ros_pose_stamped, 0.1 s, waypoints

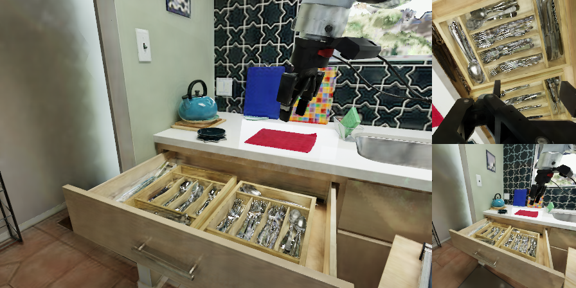R 374 45 200, 21 -4 -98, 3 100 -4, 70. Camera 131 530 310, 68 -66 -33, -70 -72 0
pose: {position: {x: 0.3742, y: 0.0447, z: 0.2005}, orientation: {x: 0.010, y: 0.994, z: -0.020, w: 0.105}}
gripper: {position: 0.0702}

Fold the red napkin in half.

pose: {position: {x: 0.4013, y: 0.0046, z: 0.1924}, orientation: {x: -0.018, y: 0.993, z: -0.018, w: 0.117}}
gripper: {position: 0.0666}
